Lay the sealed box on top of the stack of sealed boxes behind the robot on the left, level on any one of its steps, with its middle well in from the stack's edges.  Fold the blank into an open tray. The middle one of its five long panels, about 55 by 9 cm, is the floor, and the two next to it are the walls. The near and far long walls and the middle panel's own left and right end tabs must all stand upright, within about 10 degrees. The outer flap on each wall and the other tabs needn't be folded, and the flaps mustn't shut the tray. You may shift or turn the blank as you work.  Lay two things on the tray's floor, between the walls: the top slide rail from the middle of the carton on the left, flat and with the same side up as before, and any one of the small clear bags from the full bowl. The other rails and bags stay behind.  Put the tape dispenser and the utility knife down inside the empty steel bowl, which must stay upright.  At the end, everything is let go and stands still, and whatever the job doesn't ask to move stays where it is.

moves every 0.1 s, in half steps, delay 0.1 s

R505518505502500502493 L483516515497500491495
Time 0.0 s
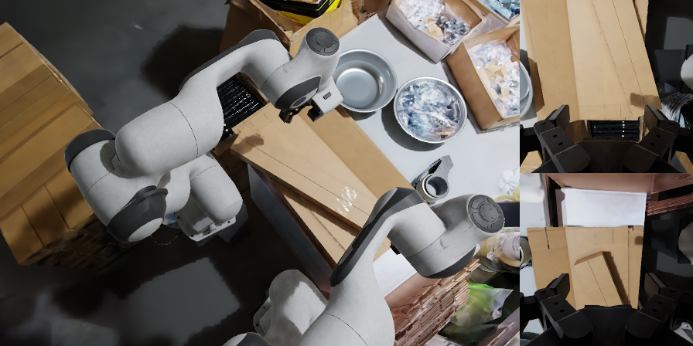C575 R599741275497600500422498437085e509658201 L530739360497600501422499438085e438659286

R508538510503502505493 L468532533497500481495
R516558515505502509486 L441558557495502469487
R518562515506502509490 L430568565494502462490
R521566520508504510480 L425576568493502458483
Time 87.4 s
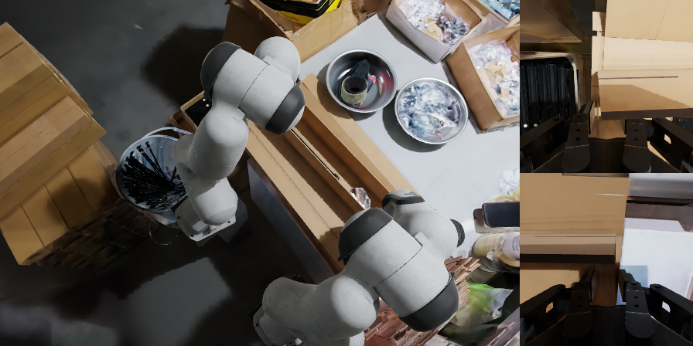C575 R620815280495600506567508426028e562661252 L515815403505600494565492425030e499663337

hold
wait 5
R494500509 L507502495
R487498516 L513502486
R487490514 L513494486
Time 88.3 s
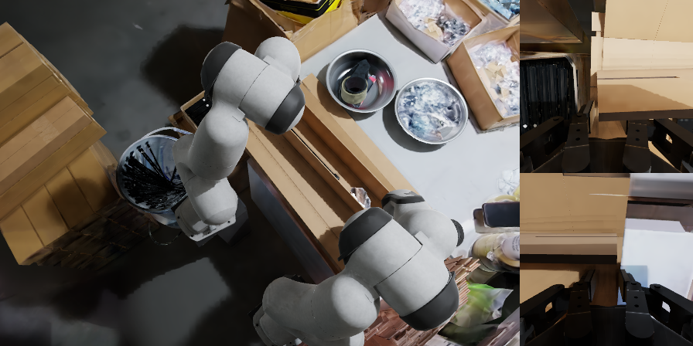C575 R620815281495600506566508426028e562661252 L515815403505600494565492424030e499663337

R493484507500500502500 L506486489498500500500
R491474505505500505500 L504474490492500497500
R491470506507502507500 L506470489491500494500
R494476501505500505500 L501476494493500495500
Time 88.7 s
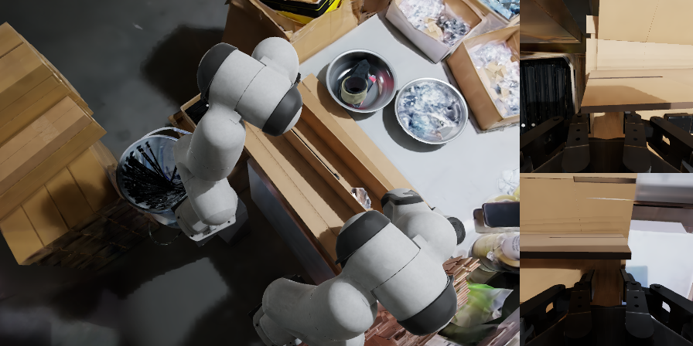C575 R620812282494600507566510426028e560659251 L516812402506600493565490425030e497662335

R499484494 L496486501
R501502492502500502500 L495502503
R499514496 L498512502496502499500
R490510508503500505500 L508510491496500497500
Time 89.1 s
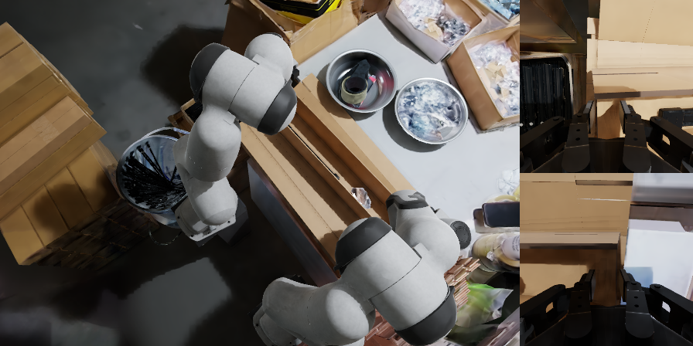C575 R620810282492599510566513426028e560658248 L516811402508599490565487425030e494660335

R487498518504500503500 L512498488497500495500
R487480518506500503500 L515480486497500495500
R485472514505500505500 L511474484494500497500
R483478513502500502494 L511478482498500500492
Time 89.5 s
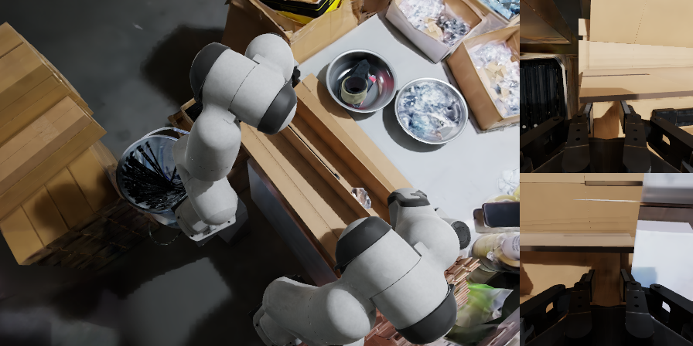C575 R618809284490599512566516426028e559658248 L518810400511599488564484425030e494660335

R484486511498500500494 L509486483502500502492
R479496515491500492492 L512494478509500508491
R481498517486500487500 L514498478512500512500
R481496515482500485489 L514496480518500515490
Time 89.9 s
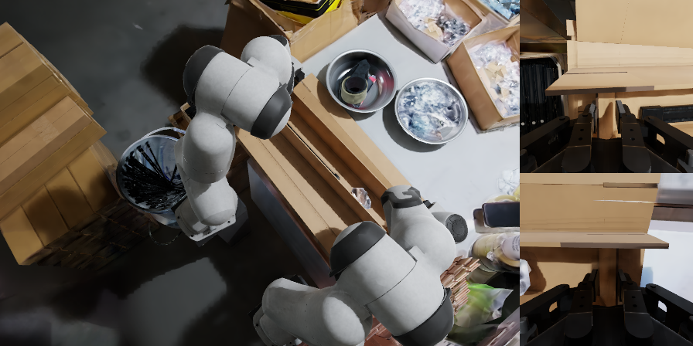C575 R615807287492599509566512426020e557657246 L521808397508599491565488425020e492658332

R484496511482502485493 L507496485517500517493
R493494503490502490484 L501496492510500510484
R496496499496500497489 L499496496502500502489
R501498496500500502493 L495498503500500498492
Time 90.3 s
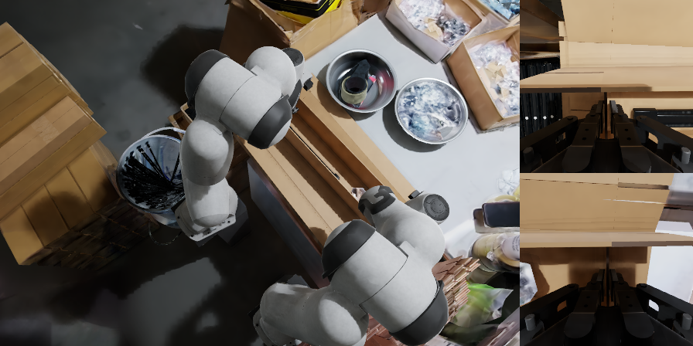C575 R613807290500600500567499425006e554656247 L523807395499600500565500424006e492657328

hold
hold
hold
hold
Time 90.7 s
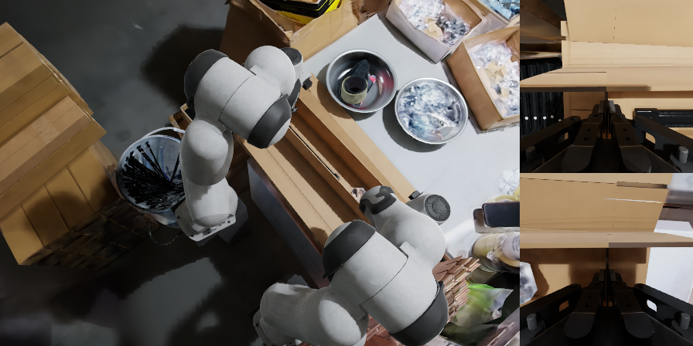C575 R613807290500600500567500425004e554656247 L522807395500600500565500424004e492657328

hold
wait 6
R500500500500500500518 L498500500500500502519
R500500500500500500518 L498500500500500502519
R500500500500500498516 L500500500500498500516
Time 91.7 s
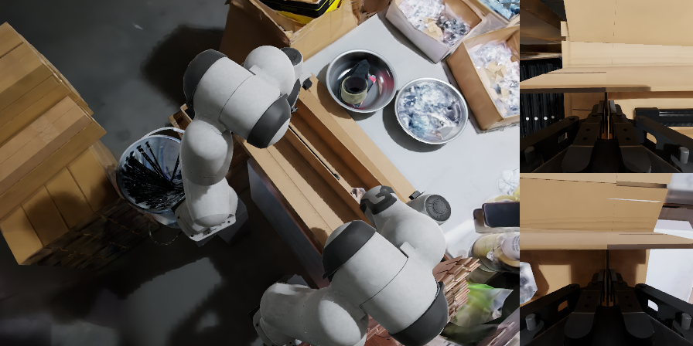C575 R613807289500600500566500425010e554656247 L522807395500600500565500424010e492657328

R496500501500500500508 L505500495498498500508
L505500495
hold
hold
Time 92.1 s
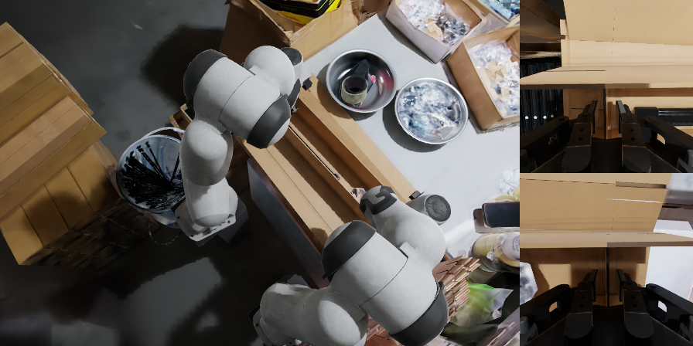C575 R613807290500600500566500425022e554656246 L522807395500600500565500424022e491657328

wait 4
R500478500500500500506 L500478500500500500507
R500456500500500500506 L500456500500500500507
R498422498500500500521 L500420500500500500522
R498406498500500500518 L496406497500500500517
